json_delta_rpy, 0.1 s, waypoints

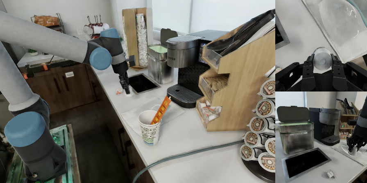R 435 127 111, 15 -7 -99, -42 -91 0, 33. Camera 211 -548 497, 33 80 -50, 90 -43 -9

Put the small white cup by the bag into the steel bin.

{"arm": {"position": {"x": 1.0, "y": 0.1, "z": 3.4}, "rotation": {"roll": 0.2, "pitch": 0.3, "yaw": 0.3}, "grip": 0.00}}
